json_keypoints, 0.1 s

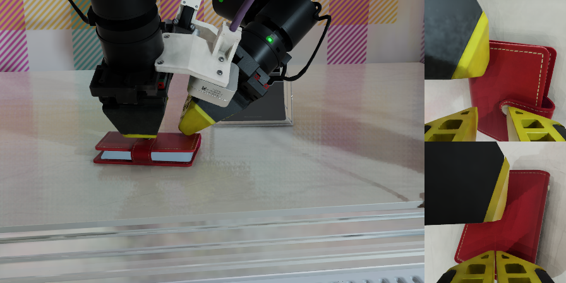R 220 3 30, -30 71 -64, 93 7 -36, 0. L 210 49 40, 46 -13 -88, -85 21 -48, 23. Camera -373 65 197, 94 -14 -30, -14 -99 0
{"right": {"points": [256.2, -81.9, 107.1, 211.0, 2.5, 34.0, 229.6, 3.9, 26.9]}, "left": {"points": [155.1, 65.1, 145.3, 191.6, 53.4, 29.6, 228.1, 44.3, 49.9]}}

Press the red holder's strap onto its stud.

{"right": {"points": [255.8, -84.2, 100.7, 212.6, -2.8, 23.3, 231.4, -1.8, 16.4]}, "left": {"points": [152.1, 67.8, 150.8, 190.7, 54.7, 36.0, 226.3, 46.2, 56.6]}}
